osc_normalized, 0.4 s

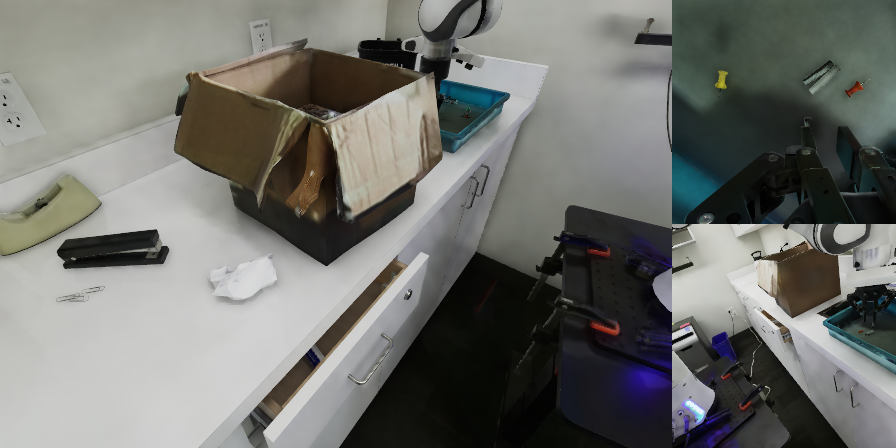R 593 -308 39, -2 2 -100, -51 86 3, 23. Camera 398 623 439, 35 -68 -64, -89 -45 -1

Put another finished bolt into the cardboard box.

[0.002, 0.004, -0.003, -0.003, 0.005, -0.008, 0.47]
